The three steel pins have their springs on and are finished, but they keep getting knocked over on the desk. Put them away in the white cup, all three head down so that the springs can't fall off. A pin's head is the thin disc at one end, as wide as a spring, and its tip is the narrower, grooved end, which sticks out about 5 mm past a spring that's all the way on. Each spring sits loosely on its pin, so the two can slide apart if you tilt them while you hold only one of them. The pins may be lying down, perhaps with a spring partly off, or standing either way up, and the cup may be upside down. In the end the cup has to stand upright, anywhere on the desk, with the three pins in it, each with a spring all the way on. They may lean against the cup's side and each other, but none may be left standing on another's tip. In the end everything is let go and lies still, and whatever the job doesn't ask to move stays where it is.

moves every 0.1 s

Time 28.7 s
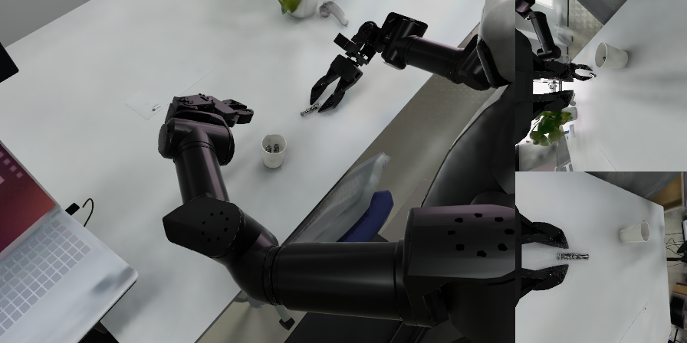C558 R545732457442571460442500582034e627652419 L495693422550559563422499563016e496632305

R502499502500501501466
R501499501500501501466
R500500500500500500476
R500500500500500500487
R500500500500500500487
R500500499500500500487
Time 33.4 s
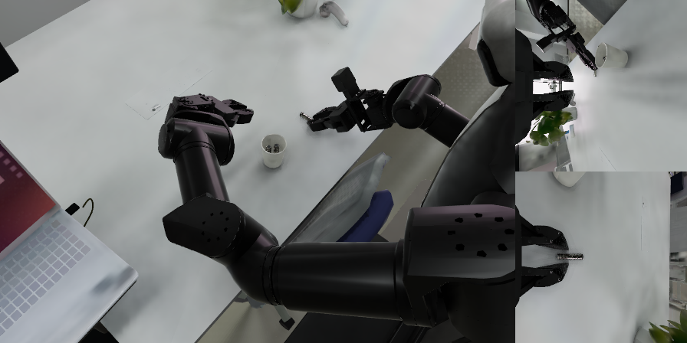C558 R541731445446570546565499576027e643672368 L495693422550559563422499563016e496632305

hold
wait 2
R506498496
R512497492
R514501492
R513505494e520496508
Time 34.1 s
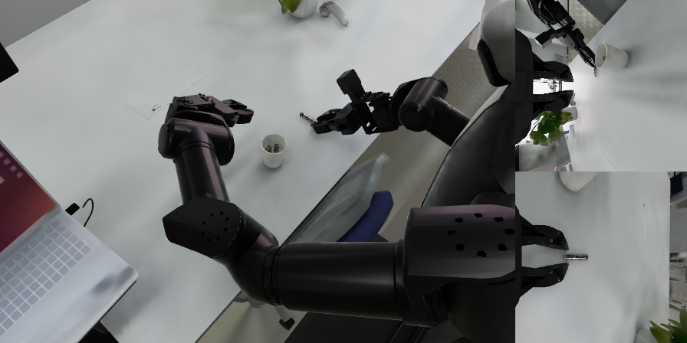C558 R544731442446570546565500576028e646672367 L495693422550559563422499563016e496632305

R508503498e515497512
R505502500
R500501499
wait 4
R499501499
R498501498499501500500
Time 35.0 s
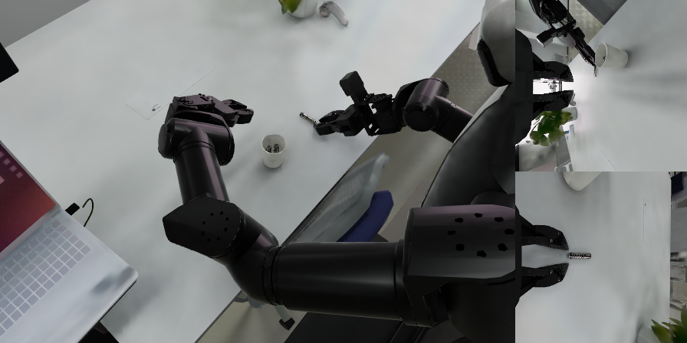C558 R545731441446570546565499576028e650671369 L495693422550559563422499563016e496632305

hold
Re502499507
Re504499508
hold
hold
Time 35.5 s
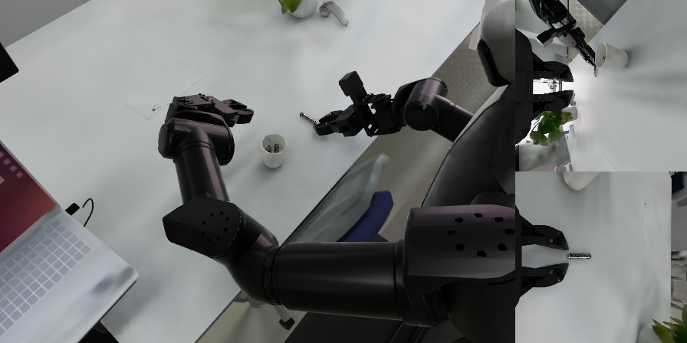C558 R545731441446570546565500576028e650671370 L495693422550559563422499563016e496632305

hold
hold
hold
R501500501500500500472
R500500501500500500472
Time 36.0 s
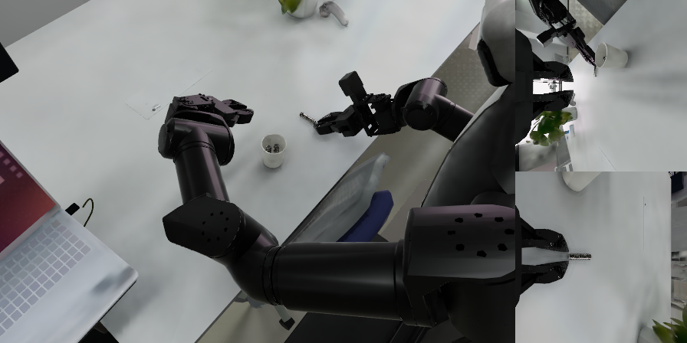C558 R545731441446571546565500576014e650671371 L495693422550559563422499563016e496632305

R500500501500500500482
R500500500500500500491
R500500500500500500491
R500500500500500500491
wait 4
R500489499
R499478499
R495467499501502502491
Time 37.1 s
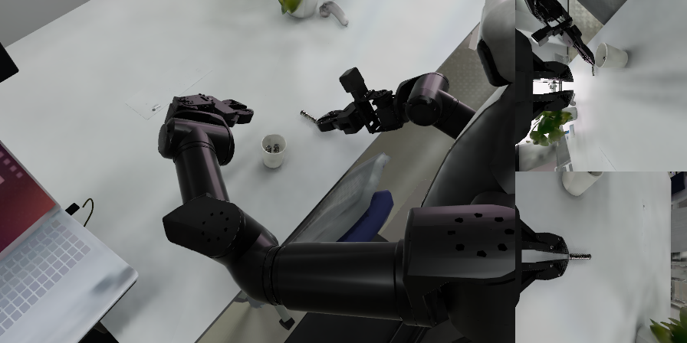C558 R545726440447571546565500576010e650671370 L495693422550559563422499563016e496632305

R493463497501503503491e499500504
R490467494500506508491e505499496
R491472496501509512491
R490476487495512515491
R487474482491513517491
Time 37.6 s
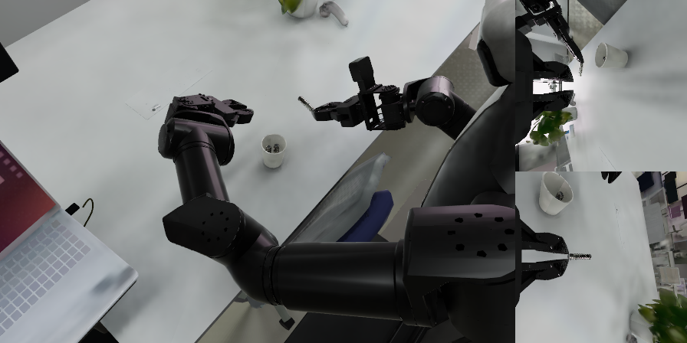C558 R540712437442563552574512567010e650671363 L495693422550559563422499563016e496632305

R484473483487514518491e492499474
R484477483483513517491e497499491
R483480483480510514491
R482482481478508512491
R481482485477507510491e488504515
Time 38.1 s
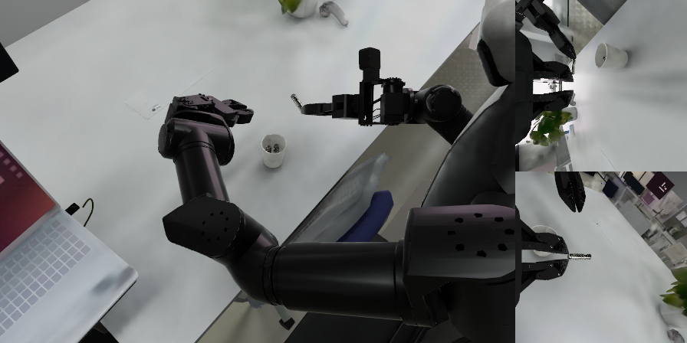C558 R531700427436562545576552539010e646671357 L495693422550559563422499563016e496632305

R482486485476506507491e487504519
R482487486475504505491
R482488485474503504491
R484489489474503502491e478502523
R484492488474502500491e478501526
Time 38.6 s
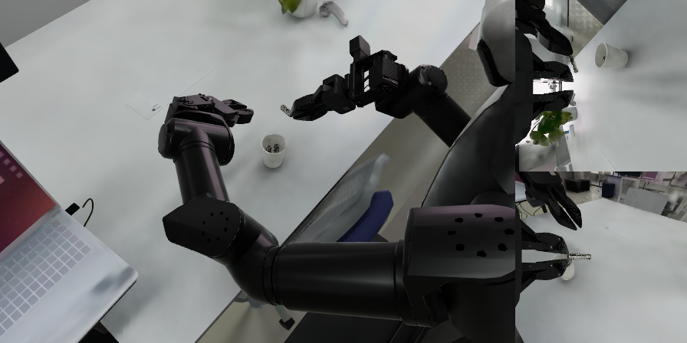C558 R522695417433573514573568498010e635673368 L495693422550559563422499563016e496632305

R484493489474502498491
R485493488474502496491
R485493490474503495491e474496525
R486494490474502494491e476494527
R488495490476501492491
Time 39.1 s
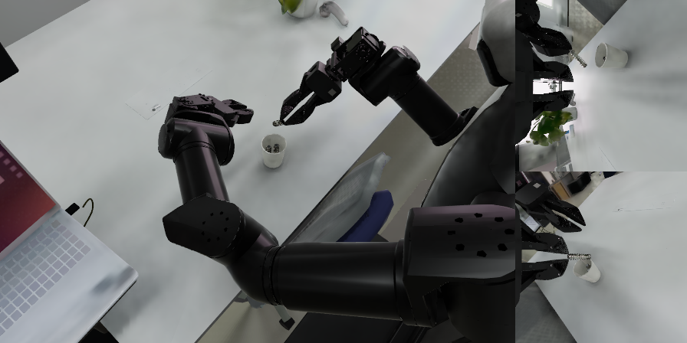C558 R516693410440577478578551464010e623671381 L495693422550559563422499563016e496632305

R488496492476502491491
R491498493477502488491e496480561
R492499493478501487491e491476554
R493499496482501487491
R494500497483502488491
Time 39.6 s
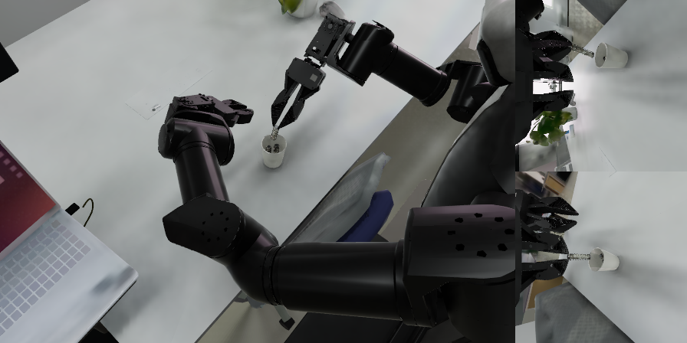C558 R512692406453573451583517447010e619662404 L495693422550559563422499563016e496632305

R495500497487501491491
R496502500492500493491e490485518
R497501500496500496491e495491511
R499501502
hold
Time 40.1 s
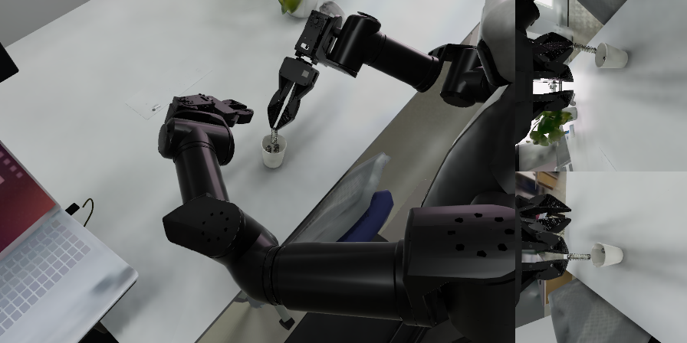C558 R511693405460570441583500445010e615657410 L495693422550559563422499563016e496632305

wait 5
R498509497
R496518494
R499529494
R500533498e505500503
R502534501e505498505
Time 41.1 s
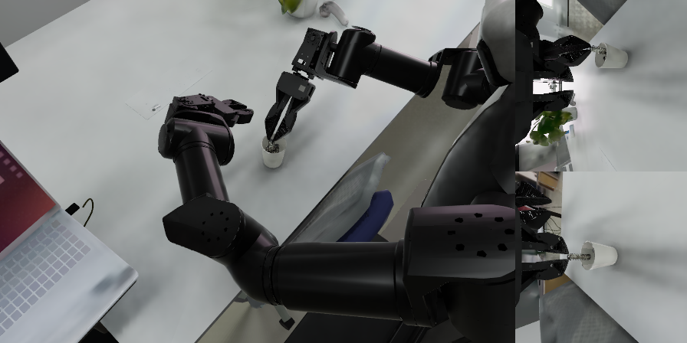C558 R510704404460569441583501445010e615657410 L495693422550559563422499563016e496632305

R504532504
R502524503
R501518502
R500509500
R500502500
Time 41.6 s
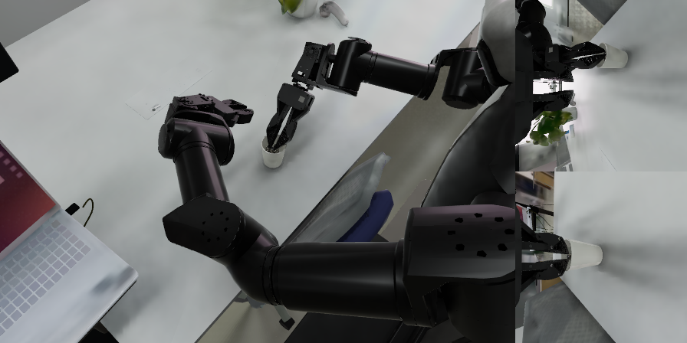C558 R511713405460570441583500444010e615657410 L495693422550559563422499563016e496632305

hold
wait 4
R499499499500500501514
R499500500500500501505
R500501500
hold
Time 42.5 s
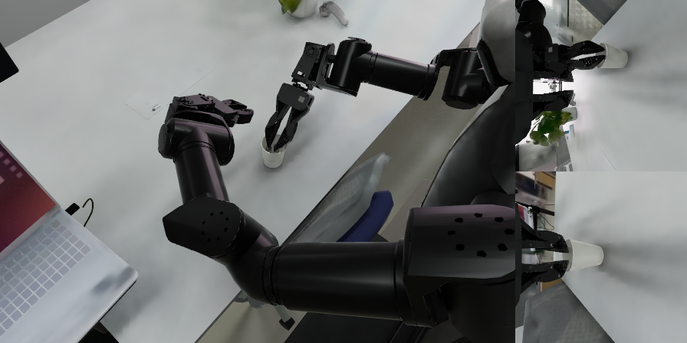C558 R510713405460570441583501445015e615657410 L495693422550559563422499563016e496632305

hold
hold
R501488500
R501476500
R509465501501499501535
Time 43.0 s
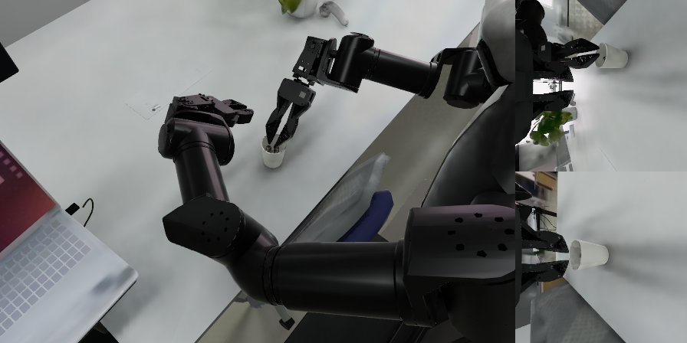C558 R511709405460570441583500444015e616657410 L495693422550559563422499563016e496632305

R517461500501499501535
R521466500500500500527
R521471499500500500510
R512485499
R504495500
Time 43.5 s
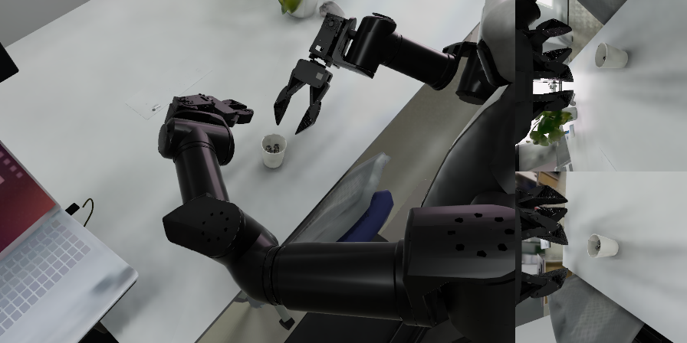C558 R519693405459570441583501444049e625657413 L495693422550559563422499563016e496632305

hold
hold
hold
hold
hold
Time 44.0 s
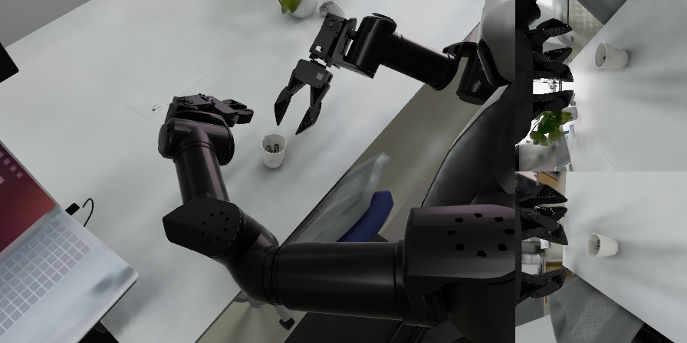C558 R519694405460570441583501444049e625657413 L495693422550559563422499563016e496632305

hold
hold
hold
hold
hold
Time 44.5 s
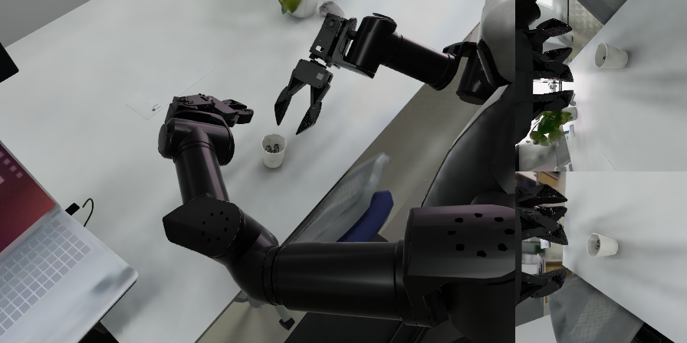C558 R519694405460570441583501445049e625657413 L495693422550559563422499563016e496632305

hold
hold
hold
hold
hold
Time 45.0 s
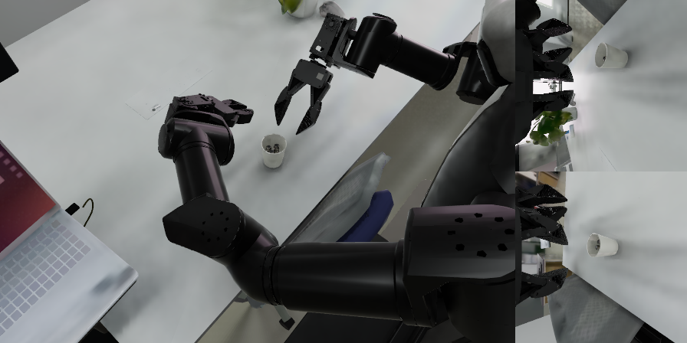C558 R519694405460570441583501445050e625657413 L495693422550559563422499563016e496632305

done
